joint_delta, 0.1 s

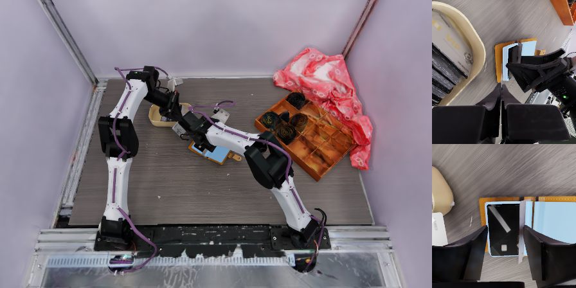R joints 47 128 99 -39 31 78, 387 26 33, 59 -12 -80, -51 -82 -25, 58. L joints -8 146 137 -76 49 13, 452 121 90, -5 -75 -65, -37 -59 71, 1. Camera -158 -29 966, 49 1 -87, -1 -100 -2

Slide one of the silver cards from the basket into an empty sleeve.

R497428375613486497497 L498497495506503496499
